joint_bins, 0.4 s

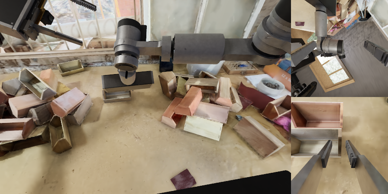R joints 18 108 -8 -58 72 78 79, 613 -4 61, 65 0 -76, 1 -100 0, 26. L joints -25 71 -21 -50 -147 84 -98, 516 83 354, -15 -91 -39, 76 -36 55, 91. Torso joints 648. Base. Head -9 43. Camera 143 -7 446, 73 -10 -68, -15 -99 -1

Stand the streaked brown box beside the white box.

155 98 140 91 147 144 129 211 128 128 128 128 128 128 128 255 128 128 128 128 128 128
